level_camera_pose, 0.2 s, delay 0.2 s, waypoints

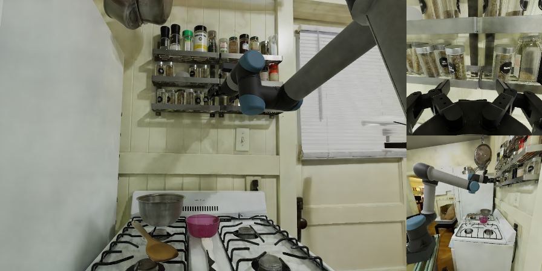R 76 -242 897, -28 18 95, 96 2 28, 85. Camera 277, 0 -9 100, 100 -1 0
R519440474472518595596502528085

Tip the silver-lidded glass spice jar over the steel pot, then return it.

R510435474468500595595500532085
